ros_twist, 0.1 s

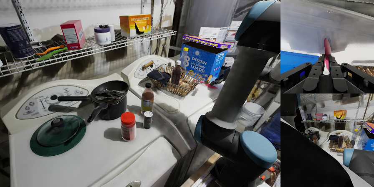R 396 -429 39, 58 14 -80, -24 97 0, 8. Camera 16 514 561, 65 -49 -59, -59 -81 2

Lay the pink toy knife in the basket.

twist: {linear: {x: 0.001, y: -0.001, z: -0.004}, angular: {x: 0.00, y: 0.00, z: 0.00}}
gripper: {position: 0.000}
